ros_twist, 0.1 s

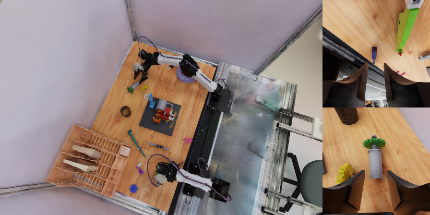R 586 -220 61, 34 87 -35, 93 -36 0, 49. L 129 271 58, -1 -3 -100, 83 -56 1, 29. Camera 214 303 1349, 10 -28 -95, -94 -34 0

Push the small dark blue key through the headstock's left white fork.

right_twist: {linear: {x: -0.001, y: -0.003, z: 0.004}, angular: {x: 0.00, y: 0.00, z: 0.00}}
right_gripper: {position: 0.049}
left_twist: {linear: {x: -0.014, y: -0.022, z: -0.064}, angular: {x: 0.04, y: -0.05, z: -0.13}}
left_gripper: {position: 0.027}
